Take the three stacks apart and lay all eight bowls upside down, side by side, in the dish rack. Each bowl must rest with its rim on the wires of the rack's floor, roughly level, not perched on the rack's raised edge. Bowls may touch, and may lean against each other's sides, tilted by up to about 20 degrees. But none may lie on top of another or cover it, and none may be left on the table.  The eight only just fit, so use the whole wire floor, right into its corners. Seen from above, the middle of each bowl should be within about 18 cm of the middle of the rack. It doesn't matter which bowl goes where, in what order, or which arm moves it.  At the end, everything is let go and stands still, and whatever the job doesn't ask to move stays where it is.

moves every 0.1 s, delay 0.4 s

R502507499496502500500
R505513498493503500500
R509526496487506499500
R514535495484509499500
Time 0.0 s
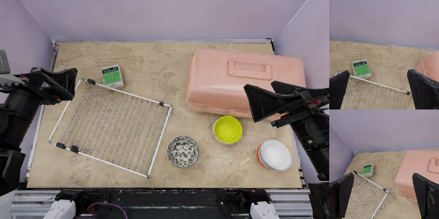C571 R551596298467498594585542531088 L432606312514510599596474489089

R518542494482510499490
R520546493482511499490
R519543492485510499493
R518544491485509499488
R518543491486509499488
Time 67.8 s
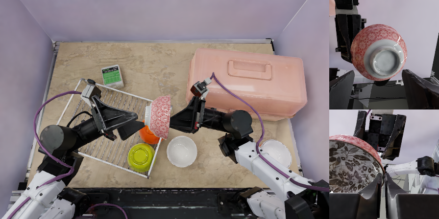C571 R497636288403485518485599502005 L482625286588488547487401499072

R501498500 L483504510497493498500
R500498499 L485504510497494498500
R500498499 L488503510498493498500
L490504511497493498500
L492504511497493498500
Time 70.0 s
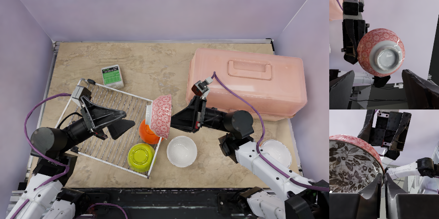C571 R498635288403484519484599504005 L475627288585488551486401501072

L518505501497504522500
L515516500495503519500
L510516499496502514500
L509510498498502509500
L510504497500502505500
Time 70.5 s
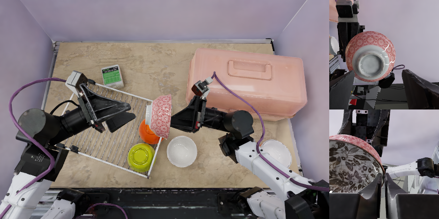C571 R498635288403484519484599504005 L479617290587500549502400497072

L512500496501502503500
L510496497502502502500
L509495498502502502500
L508495498503502501500
L508494498503502501500
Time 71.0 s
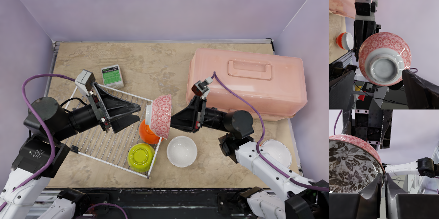C571 R498635288403484519484599504005 L482622290587515547515401503072

L507493497503502501500
L505493497503502501500
L504493497503503501500
L504492497503503501500
L505492497503503500500
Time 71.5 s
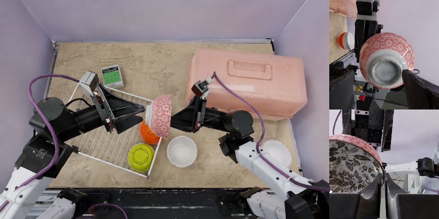C571 R498635288403484519484599504004 L484623290587516548516401504072

L504493497502503500500
L503496497
L501498499
hold
L501500498
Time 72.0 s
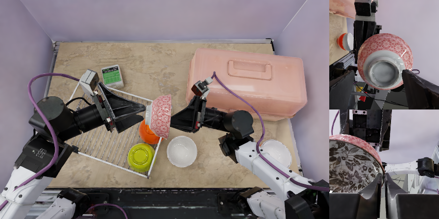C571 R498635288403484519484599504004 L484622290587516548517401502072

L501500498
hold
hold
hold
hold
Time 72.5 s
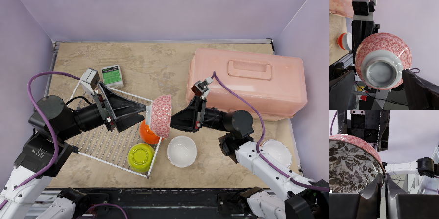C571 R498635288403484519484599504004 L485621290587515547517401501072

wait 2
L501500498
L503499497
L504499497500499500493
L504499498500498500493
L503499501500497500490
L502499503500497500495
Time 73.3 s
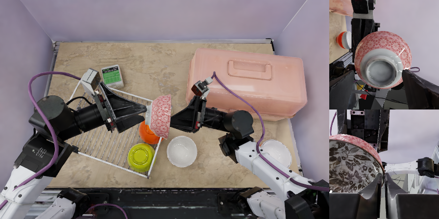C571 R498635288403484519484599504004 L485621289588515546517401501072

L500499504500497500494
L500500504500497500500
L499500504500497500495
L499501504500497500500
L499501504500497500500
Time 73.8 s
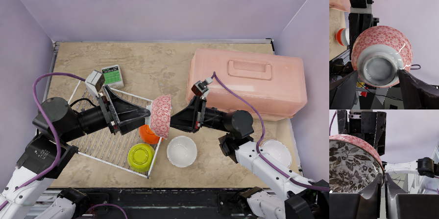C571 R498635288403484519484599504004 L488621287589515544517401500062

L499501504
L499501504
L499501503
L499501502500498500478
L499501502500498500478
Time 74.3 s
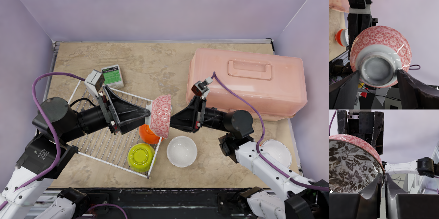C571 R498636288403484519485599503004 L488621287588515544517401500057

L499501501500499500482
L499501501500500500485
L499501500500500500485
L500501500500500500485
hold
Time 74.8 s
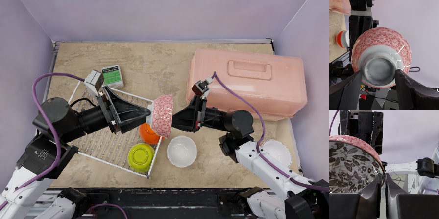C571 R498635289403484519484599503005 L488621288588516546517401501050

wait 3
R500500499501500500515
R500500499501500500515
R500500499501500500514
hold
L500498498
L500498498
L501498497
R505501500 L496497497
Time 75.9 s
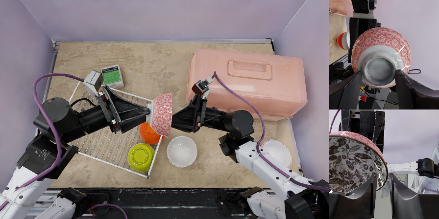C571 R498635289403484519484599504018 L487621289587516547518402501050

R510502500 L491497498
R520503499500501495500 L481497501501501504490
R529505497501502490500 L472497504501500508490
R531511492501503484500 L464499509502500514490
R528519488500502479500 L461497511504502517490
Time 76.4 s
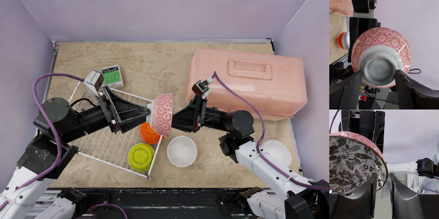C571 R498635288403484519484599505019 L487621289587516547518402501050

R517526490497501481500 L470499509503504515490
R514532492495501480500 L471511509501504517490
R515537493494502479500 L470518509499505518490
R515535493494502480500 L471514508500505516490
R516532490496503479500 L468514512501504517490
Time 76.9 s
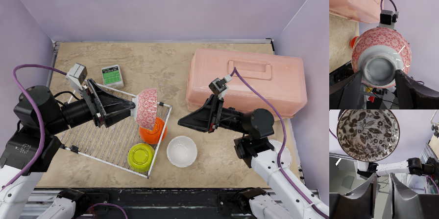C571 R509633287403492524495599515019 L476621294582526550529404501050

R516533488497503478500 L468515510501505518490
R515533489496503480500 L472512508500505516490
R516534489496504479500 L469514510500504516490
R517536489497505478500 L467517511500503518490
R515532489497505480500 L470515511500502516490
